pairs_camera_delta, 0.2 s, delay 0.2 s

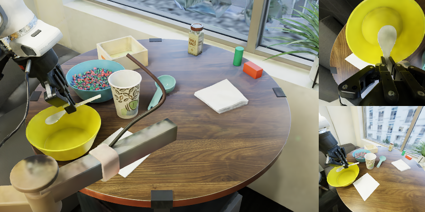R -206 1 759, 32 71 62, -19 -60 78, 11. Camera 583, 0 -79 -61

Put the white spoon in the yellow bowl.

position x=-7 y=+7 z=-4 rotation rx=+0.0 ry=+0.0 rz=-0.7 grip=-11
